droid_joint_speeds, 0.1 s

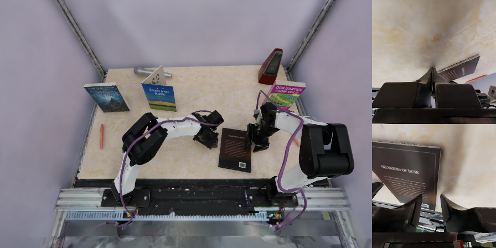R joints 1 91 46 -40 -13 12, 223 -257 22, 5 24 -97, -18 -95 -24, 44. L joints -54 122 83 -36 1 -107, 241 -86 12, 12 -21 -97, 79 -58 22, 0. Camera -108 20 863, 48 3 -87, 0 -100 -4

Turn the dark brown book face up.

[0.01, 0.01, 0.01, 0.01, 0.00, 0.01, 0.50, 0.00, 0.00, 0.00, 0.00, 0.00, 0.00, 1.00]
